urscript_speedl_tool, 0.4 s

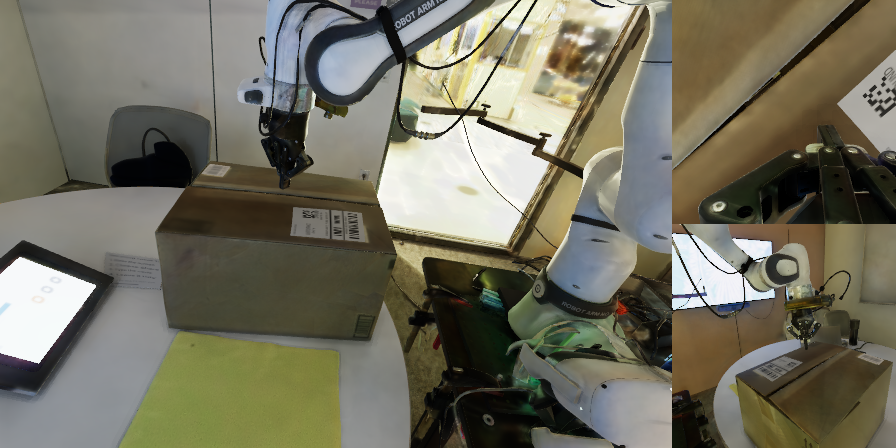R -64 296 629, -1 99 14, 77 9 -63, 0. Camera 628, 8 52 85, 99 -15 0

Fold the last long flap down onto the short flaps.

speedl(in_tool([-0.109, 0.034, -0.010, 0.10, 0.11, -0.13]), a=5)
rq_move(255)
